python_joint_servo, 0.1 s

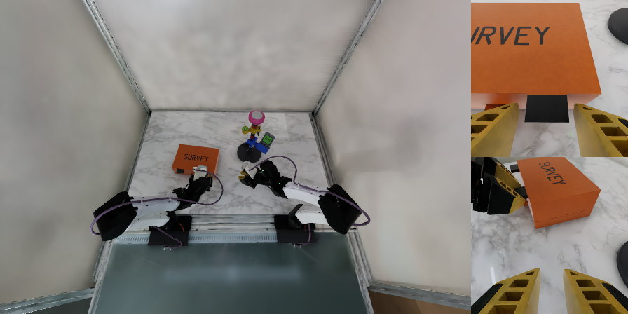R joints 42 71 22 18 -21 -13, 217 -40 103, 37 78 -50, 90 -43 0, 22. L joints -53 62 13 7 -38 -29, 231 155 71, 83 -13 -54, -15 -99 1, 51. Camera -172 13 969, 50 -2 -87, -1 -100 2
right.servo_j([0.735, 1.246, 0.382, 0.307, -0.366, -0.224])
right.gripper.move(0.022)
left.servo_j([-0.931, 1.086, 0.227, 0.122, -0.658, -0.505])
left.gripper.move(0.051)

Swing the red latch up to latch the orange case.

left.servo_j([-0.988, 1.014, 0.248, -0.052, -0.725, -0.567])
left.gripper.move(0.052)
